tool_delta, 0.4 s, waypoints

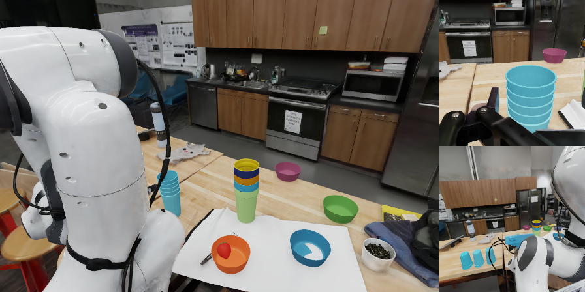R -256 457 690, 70 9 71, 71 1 -70, 88. Camera 653, -2 43 90, 100 4 0

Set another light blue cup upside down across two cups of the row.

R498498579500500499500
